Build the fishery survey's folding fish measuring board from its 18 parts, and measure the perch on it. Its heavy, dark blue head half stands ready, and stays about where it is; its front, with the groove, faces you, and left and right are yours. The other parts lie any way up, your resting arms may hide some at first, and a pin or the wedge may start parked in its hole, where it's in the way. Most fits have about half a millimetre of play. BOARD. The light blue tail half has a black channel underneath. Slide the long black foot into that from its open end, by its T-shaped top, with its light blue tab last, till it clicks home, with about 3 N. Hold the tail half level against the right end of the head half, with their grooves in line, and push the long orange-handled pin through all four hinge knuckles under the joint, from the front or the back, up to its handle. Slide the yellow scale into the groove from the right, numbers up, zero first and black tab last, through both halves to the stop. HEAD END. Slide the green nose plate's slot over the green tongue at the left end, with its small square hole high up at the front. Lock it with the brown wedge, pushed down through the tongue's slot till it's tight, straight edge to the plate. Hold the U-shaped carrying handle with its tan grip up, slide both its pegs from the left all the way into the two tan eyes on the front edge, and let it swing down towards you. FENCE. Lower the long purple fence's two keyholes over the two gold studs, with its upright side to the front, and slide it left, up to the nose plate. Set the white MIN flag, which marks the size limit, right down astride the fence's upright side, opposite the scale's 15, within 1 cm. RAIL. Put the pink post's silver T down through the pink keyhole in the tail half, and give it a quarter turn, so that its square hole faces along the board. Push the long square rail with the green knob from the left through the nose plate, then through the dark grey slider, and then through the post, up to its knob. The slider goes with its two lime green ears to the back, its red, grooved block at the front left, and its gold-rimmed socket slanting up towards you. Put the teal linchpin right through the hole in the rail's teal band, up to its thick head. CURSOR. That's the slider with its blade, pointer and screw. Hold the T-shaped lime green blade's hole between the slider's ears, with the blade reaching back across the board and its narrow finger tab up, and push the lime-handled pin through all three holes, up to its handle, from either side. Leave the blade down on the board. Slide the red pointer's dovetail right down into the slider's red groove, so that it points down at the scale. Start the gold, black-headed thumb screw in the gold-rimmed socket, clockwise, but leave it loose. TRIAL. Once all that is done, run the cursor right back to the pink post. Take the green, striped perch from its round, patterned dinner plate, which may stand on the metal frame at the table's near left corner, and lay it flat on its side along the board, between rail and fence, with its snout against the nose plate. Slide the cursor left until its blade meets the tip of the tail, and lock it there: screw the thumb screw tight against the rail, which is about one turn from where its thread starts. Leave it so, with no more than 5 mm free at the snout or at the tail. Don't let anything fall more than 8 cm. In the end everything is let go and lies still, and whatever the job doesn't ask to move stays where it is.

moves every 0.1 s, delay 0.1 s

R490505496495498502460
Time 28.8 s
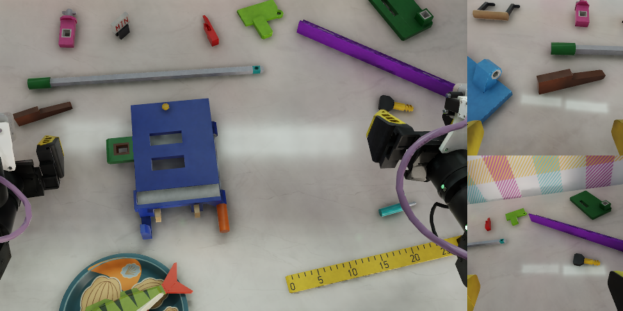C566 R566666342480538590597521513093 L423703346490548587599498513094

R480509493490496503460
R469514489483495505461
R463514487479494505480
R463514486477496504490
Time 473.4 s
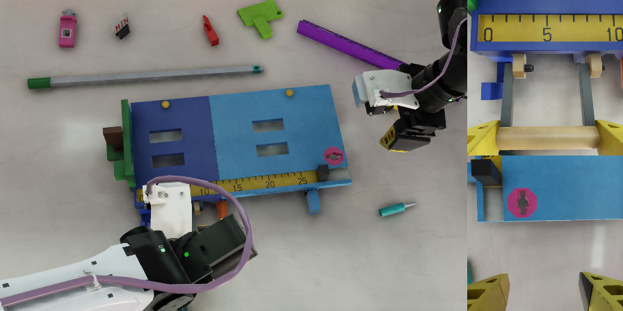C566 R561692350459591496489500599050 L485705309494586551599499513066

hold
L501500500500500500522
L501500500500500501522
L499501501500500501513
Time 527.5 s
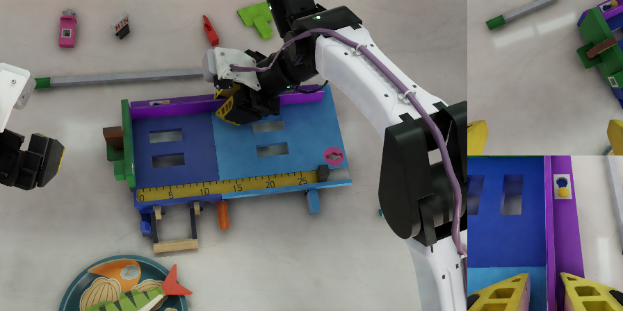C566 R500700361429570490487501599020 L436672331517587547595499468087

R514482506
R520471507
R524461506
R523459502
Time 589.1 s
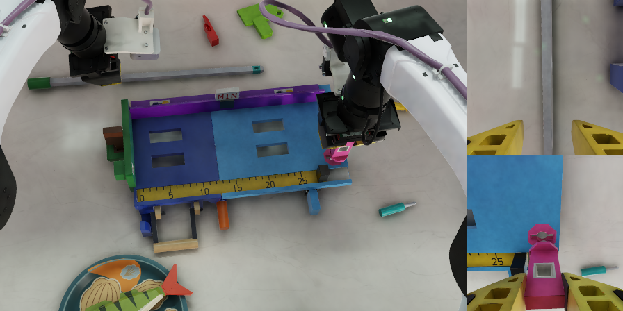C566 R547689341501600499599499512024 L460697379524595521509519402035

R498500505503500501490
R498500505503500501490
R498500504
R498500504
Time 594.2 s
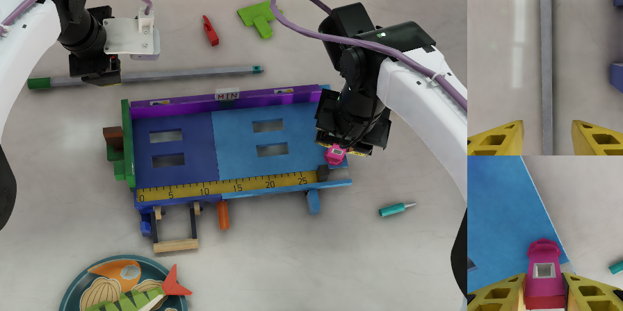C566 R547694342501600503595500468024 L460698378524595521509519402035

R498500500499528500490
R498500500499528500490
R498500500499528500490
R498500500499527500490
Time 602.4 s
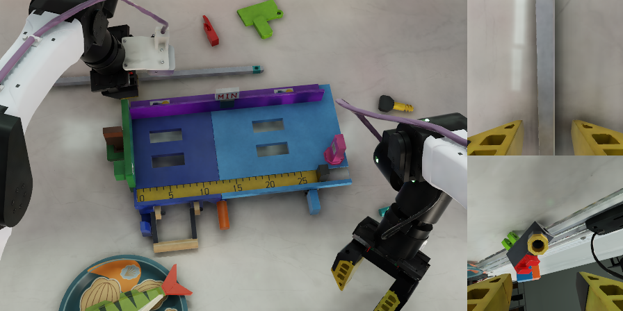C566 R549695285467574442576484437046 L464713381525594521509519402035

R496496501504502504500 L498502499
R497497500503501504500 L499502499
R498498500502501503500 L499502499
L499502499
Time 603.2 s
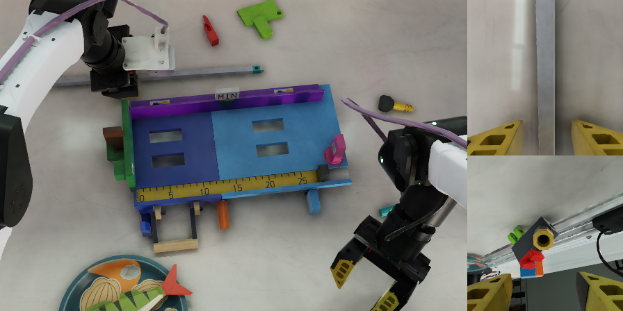C566 R548694285462574445575490435046 L464713381525594521509519402034

R497505497500499499492 L499503500499500500466
R495509493500499500492 L499504500499500500466
R493513491500499500495 L500502500499500500487
R491514491 L500501500499500500490
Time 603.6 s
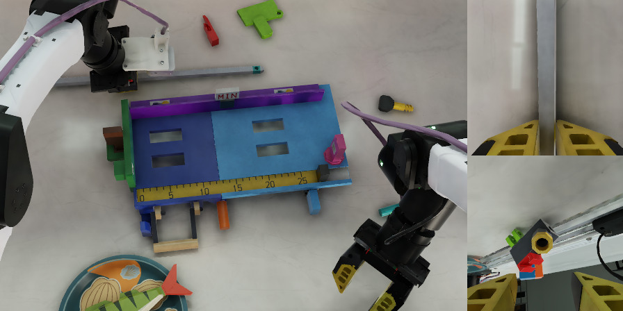C566 R548696284462574445575490435038 L464713382524595521510519402011

R489514492 L500501500499500500490
R489515493 L500501500499500500490
R490515493
R490514494
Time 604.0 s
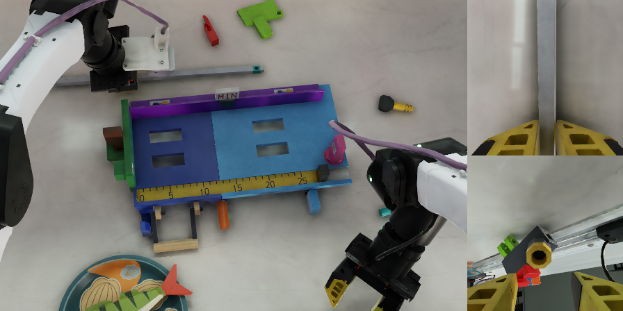C566 R546700281462574444577491436038 L464713382524595521510519402011

R492510497
R492509498 L499501499
R493508497
R493509495
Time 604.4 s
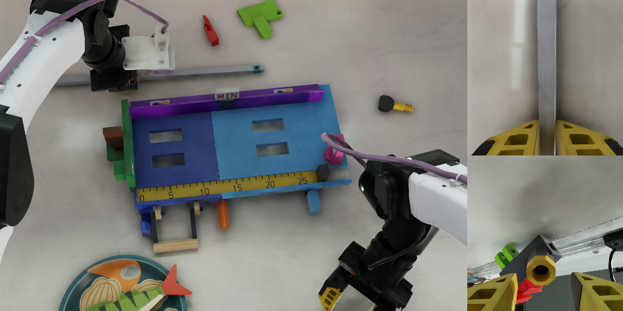C566 R545703279462574445576491436038 L464713382524595521510519402011

R494507496
R493506497
R493506497
R493507495
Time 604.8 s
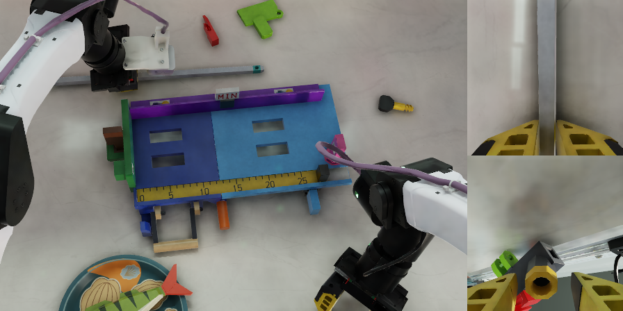C566 R543705277462574445576491436038 L464713382524595521510519402011

R495506496
R496504499
R497502500
R497501500
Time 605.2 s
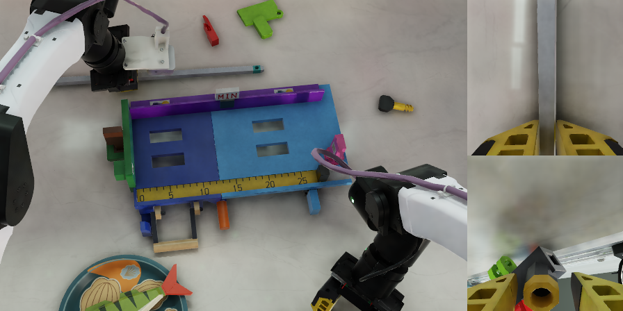C566 R543707276462574445576491436038 L464713382524595521510519402011

R497501499
R497500499
R498500499
hold
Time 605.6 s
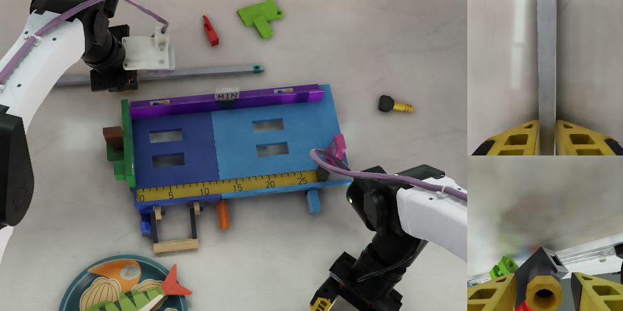C566 R542707276462575445576491436038 L464713382524595521510519402011

hold
hold
R499500500500500500462 L500495501
R500500500500500500462 L499489502
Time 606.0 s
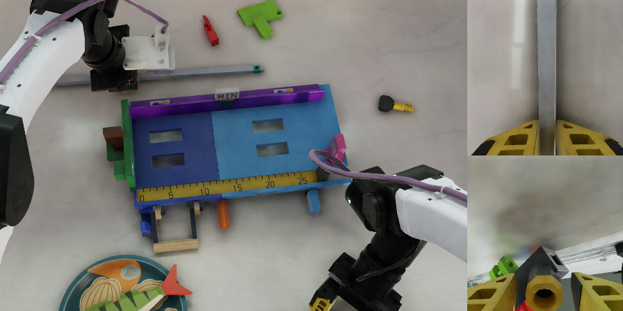C566 R542707276462574445576490435030 L464713382524595521510519402011

R500500501500500500480 L499483503
R500500500500500500479 L499478502
R500500501500500500479 L499472501
L499466500
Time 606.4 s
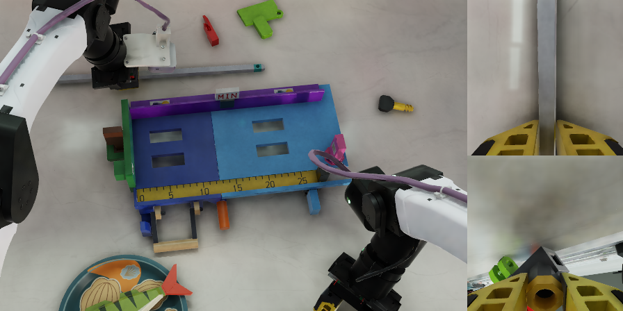C566 R542707276462575445576490435022 L464713383524595519510517402011

L499467500
L500464500504500499490
L501462502504500498490
L501460503505500498490
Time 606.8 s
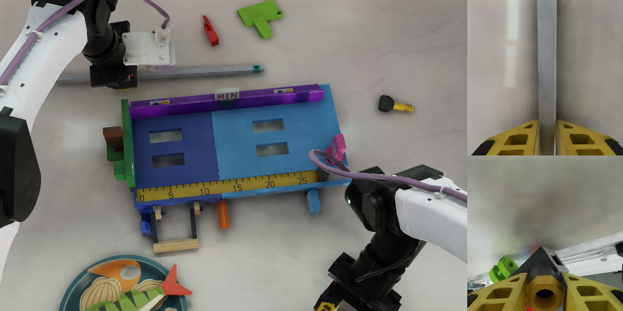C566 R542707276462575445576490435022 L464712381523596516509515402011

L502460505506500498490
L502462504506500498490
L502462503505501498490
L502459504506501497490
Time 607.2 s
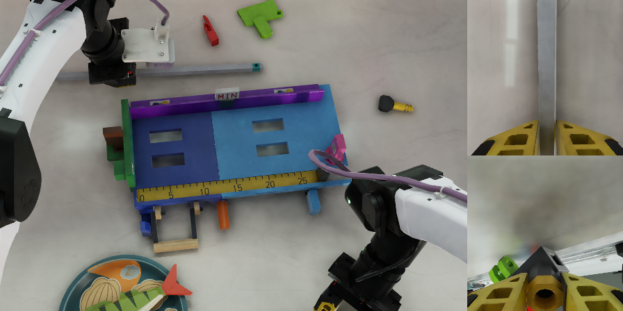C566 R542707276462575445576490435022 L463709381522596516509514401011

L503459505506501497490
L502466503505501497490
L502468503505501498490
L502472502505501498490
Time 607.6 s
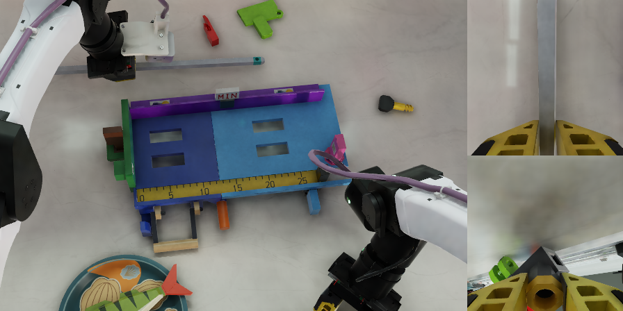C566 R542707276462575445576490435022 L464706382522596517510515402011

L502472503505501497490
L502472503505501497490
L502472503505501497490
L502472504505501497490
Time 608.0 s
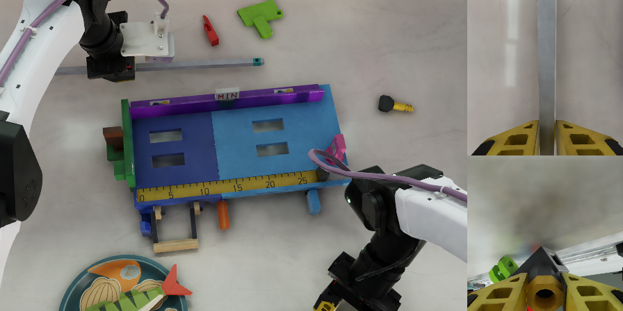C566 R542707276462575445576491435022 L464706382522596516510515402011

L502474504505501497490
L502477503505501498490
L502482501504500498490
L502483501503500498490
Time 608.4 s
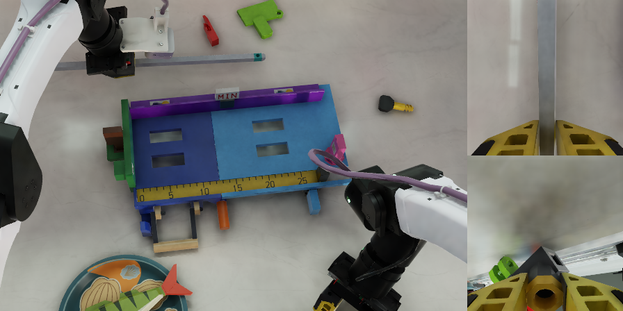C566 R542707276462575445576490435022 L464703382523596518509517402011

L501487500
L501495499
hold
L500504499
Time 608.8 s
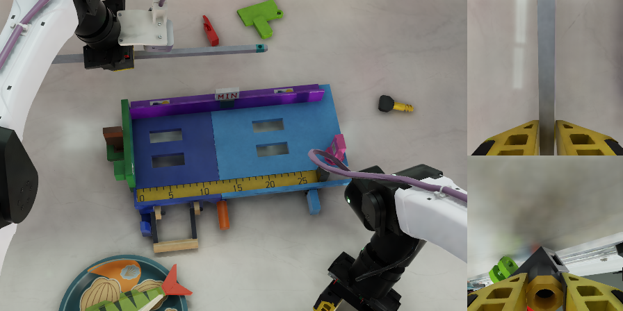C566 R542707276462575445576490435022 L464698383524595521509519402011

L500505499
L499504499
L499504499
L500503500
hold
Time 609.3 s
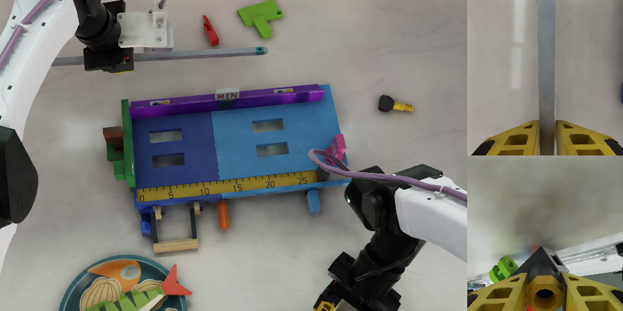C566 R542707276462575445576490435022 L464699382524595520509518402011

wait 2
R500494501 L493490501
R501488503 L487480501
R501481503500501500490 L475474498
R502476500 L467474494500500501490
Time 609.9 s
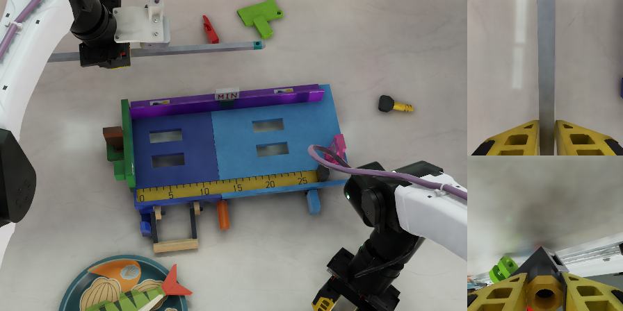C566 R541706278462575446576492435022 L462695383525594522510520403011

R504475496 L466482489498501502490
R504473496 L465480484498502502490
R504473496 L465478482498503502490
R505473496 L464479480498503501490
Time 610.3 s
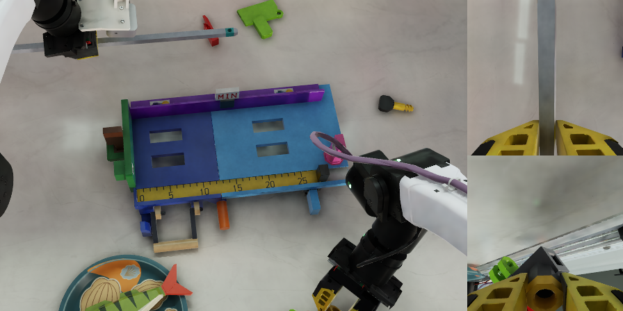C566 R541701280462575447575492435022 L450689382523595522512520403011

R505479494 L474485485498503501490
R505484493501496499490 L474489482497503501490
R504487491505492498490 L473491480497503501490
R503488493509488498490 L468490475497503501490
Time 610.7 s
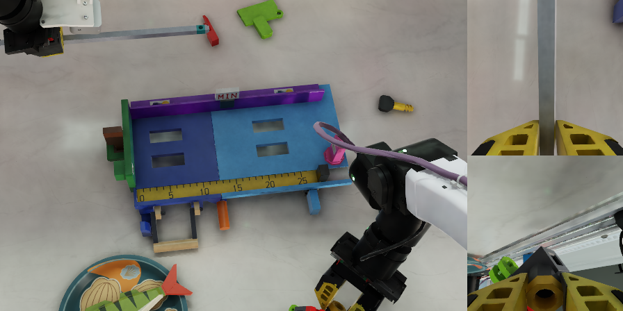C566 R541696281461575446575492435022 L440683378522595522512519403011

R503490494508489498490 L474489480498503501490
R503492494509489497490 L473488480
R504493495510489496490 L474491477499503500490
R503492496512487496490 L471494472497503500490
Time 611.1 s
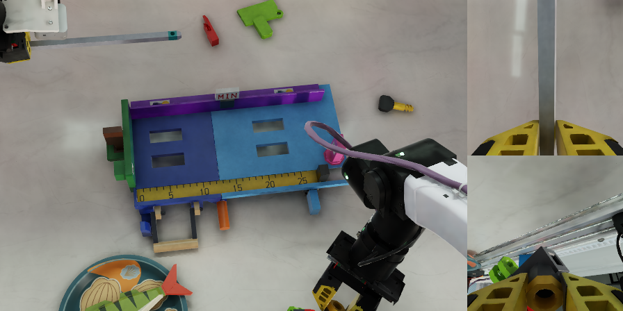C566 R540695280466579449581497441022 L429680372521596520513518402011

R503493499510490497490 L477494480499503500490
R502494501511490497490 L477494479499503500490
R501495501512489497490 L478497473498504499490
R499494502514487497490 L475498468498503499490
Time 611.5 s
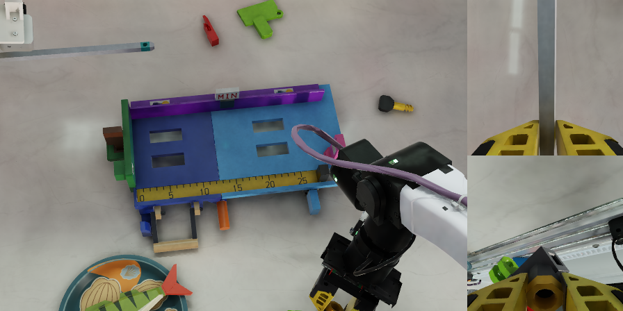C566 R539693280472584453586499448022 L420678365521596519513517402011

R499494503513490498490 L479498476499503499490
R498495506514490498490 L480498476
R496495507515490498490 L482501473500504499490
R493495510517488498490 L479505466499503499490
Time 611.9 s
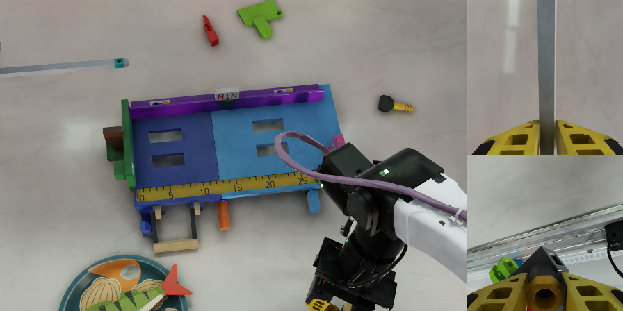C566 R538692279478587457590501457022 L412677356522596517513515402011

R495495511516491499490 L483502476
R494496513517492500490 L484504477501503499490
R492496513518492500490 L486508474501504499490
R488495514519490500490 L484512466500504498490
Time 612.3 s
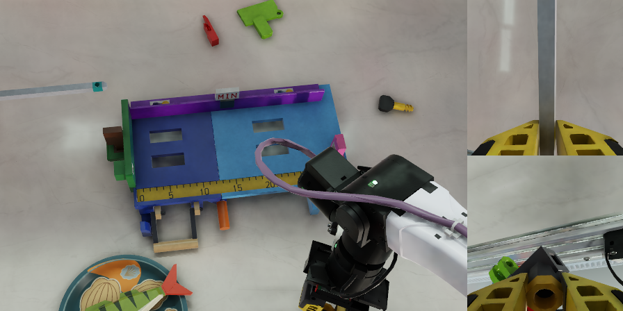C566 R536691279484591463594504467022 L405677347523596516514513402011

R490495515517493501490 L487509474501503499490
R489494517518493501490 L489511476502503499490
R487494518519492501490 L492515474502504499490
R484493518521490501490 L492520468501503498490
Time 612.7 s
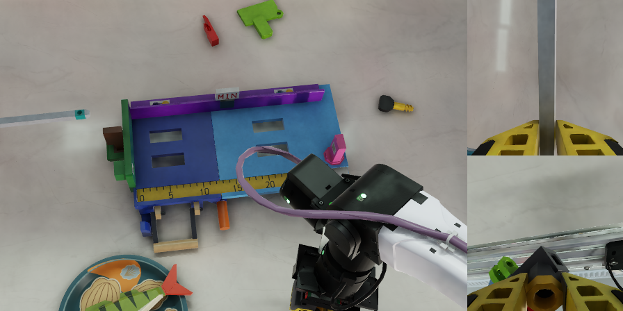C566 R533691280487595470597506477022 L400680336524596515514512402011

R480492521524489502490 L492525469501502499490
R477492523526489502490 L494530473502503499490
R480491522523492502490 L499525483502504499490
R477490525524492503490 L505526494502504499490
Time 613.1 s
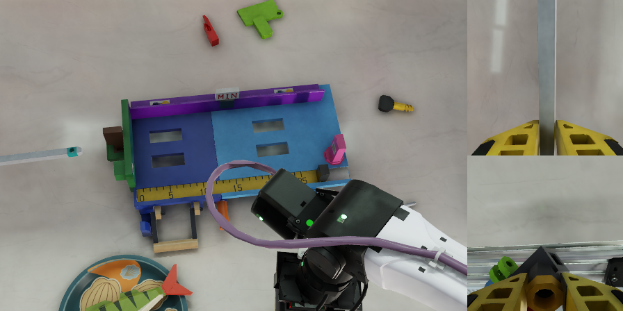C566 R528690282491598482599507492022 L398687325526596514515511402011

R474490527526490504490 L511527502503504500490
R467490528529488504490 L515527503502503500490
R463490529530487505490 L515524503
R460490532531488505490 L512515505
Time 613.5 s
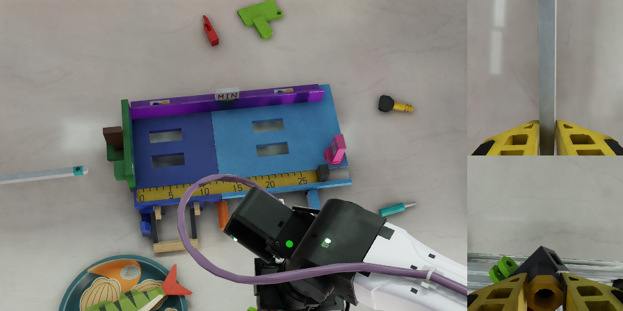C566 R522689284491600498599509505022 L399695323526595515513512402011

R459491533531488505490 L508509504
R457491534532488506490 L506506502
R455489534533488507490 L506505500
R453487535533488509490 L507505499
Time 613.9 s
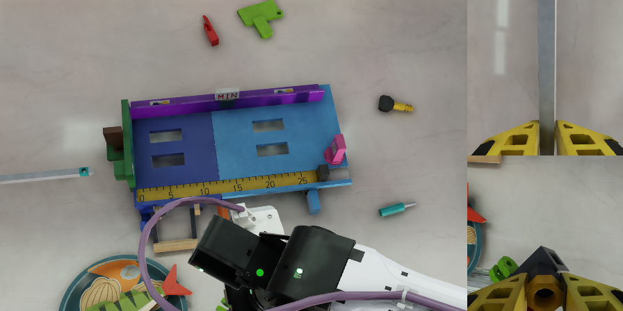C566 R513689288489598517598507521022 L400697325525595517512514402011

R452487534533488509490 L506504498
R452487534534489510490 L504503499
R453488532534490510490 L502502499
R455489531534491511490
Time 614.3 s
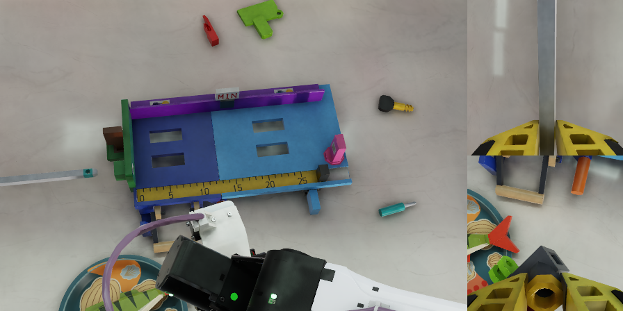C566 R501689293480591537593506536022 L401697324526595516512513402011

R457490529534492512490
R467488525527495511490
R468485524527496512490
R469483523526497513490
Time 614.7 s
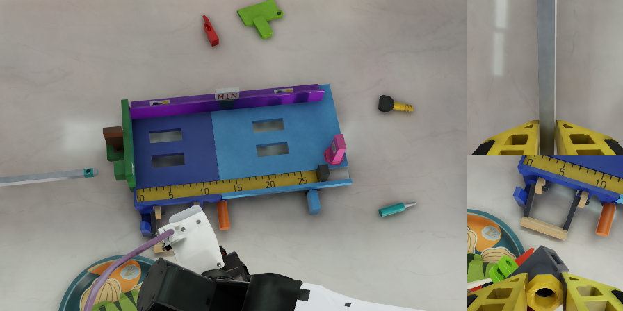C566 R492691297471580552589502546022 L401698324526595516512513402011

R472485520525498513490
R474486517524498513490
R476484516523499514490
R477482515522500514490
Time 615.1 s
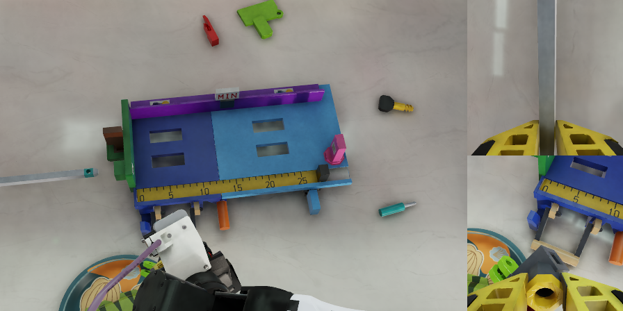C566 R487693300464570562586499551022 L401698324526595516512513402011

R479481514520500514490
R482481514521501516490
R484482512522501517490
R486483511523501518490
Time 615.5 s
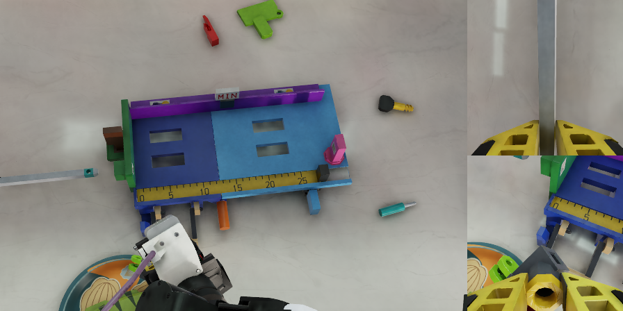C566 R483694302458560568584498554022 L401698324526595516512513402011

R487479510519502516490
R489474509515503515490
R492474508511503513490
R494475506509504511490
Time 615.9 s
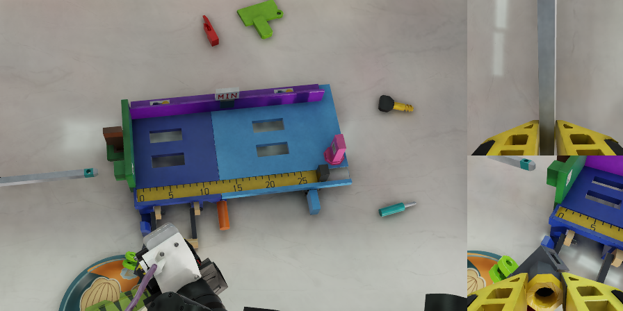C566 R481695303453549573583497556022 L401698324526595516512513402011

R497479505508504509490
R498481505507504508490
R498483505506504508490
R497485504505503508490
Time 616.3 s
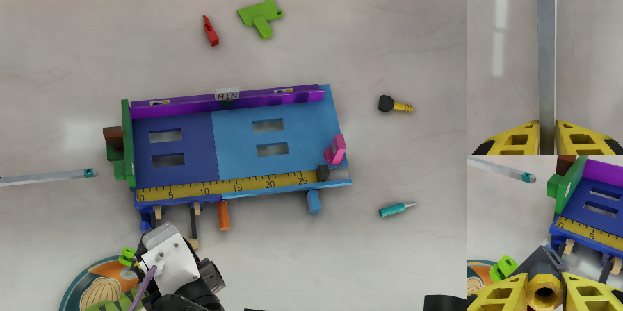C566 R480693303452545575584497555022 L401698324526595516512513402011

R496486503504502507490
R496489502502501506490
R497493501501500504490
R498497500
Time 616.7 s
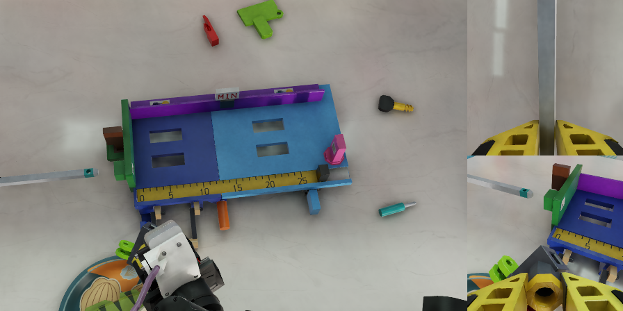C566 R480690304452540578585500553022 L401698324526595516512513402011

hold
hold
hold
hold
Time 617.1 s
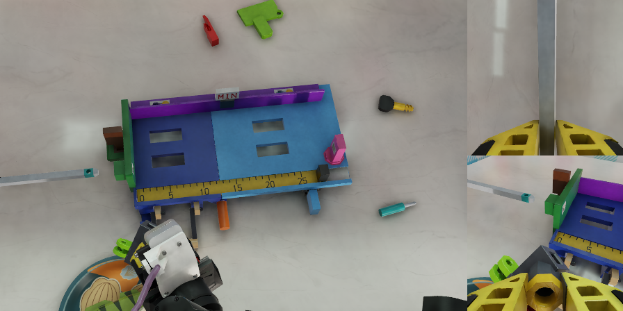C566 R480689304451538578585501553022 L401698324526595516512513402011

L504500500501500500490
L508500500502500500490
L508499501
L507495503504500501490
L505492506505499502490
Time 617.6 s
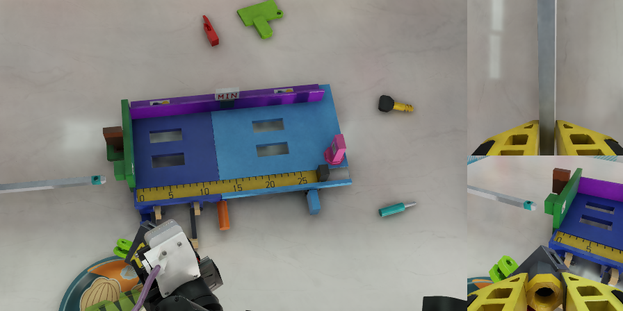C566 R480690304451539578585501553022 L404700323527595514511511401011

L504492506505499502490
L504493505504498501490
L504493505503498501490
L503493504503498501490
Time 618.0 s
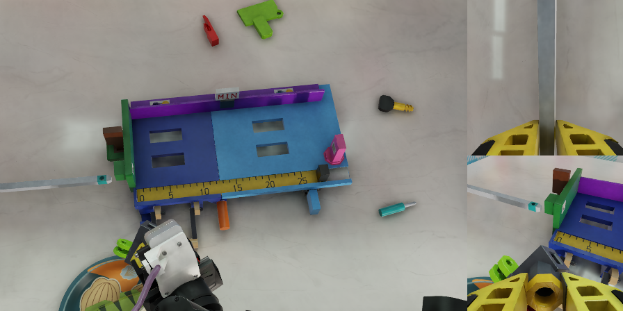C566 R480690304451539578585501553022 L406699324527595515510513401011

L501493505503498501490
L499493504503498501490
L498493504503498501490
L498493504503498502490
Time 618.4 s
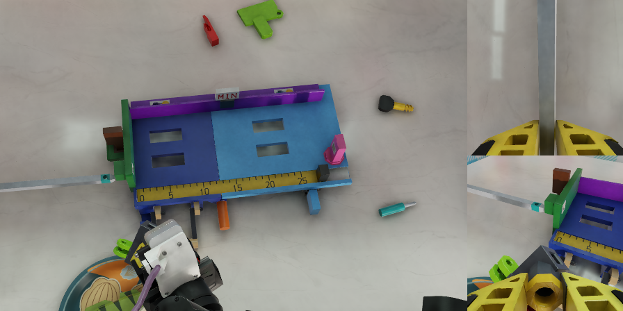C566 R480690304451539578585501553022 L407699324527595515510512401011

L498493504503498502490
L498494503503499501490
L498496502
L499499501
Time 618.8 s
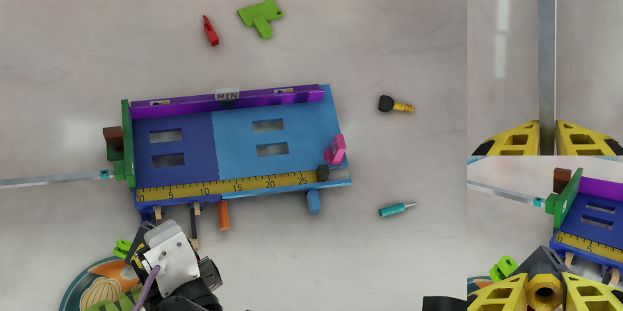C566 R479690304451539578585501553022 L407698325526595517511515402011

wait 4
L502500501
L505500502
L508500502
L511500502
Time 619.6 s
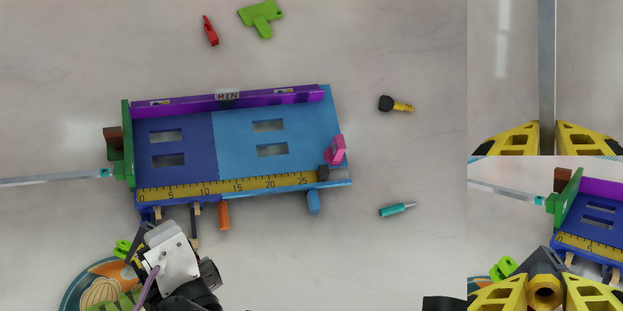C566 R479690304451539578585501553022 L407698325526595518512515402011

L511500501
L511500501
L511500500
L511500500
